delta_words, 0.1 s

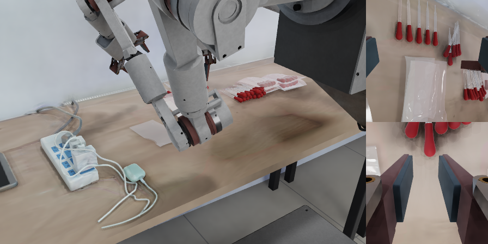R 62 492 1147, -4 100 6, 89 1 45, 22. L -138 390 1028, 24 67 70, 63 -66 41, 77. Camera 569, 0 50 86, 100 1 0

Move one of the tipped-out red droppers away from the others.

R right 2 away 8 ccw 3 open 1 L right 0 open 1
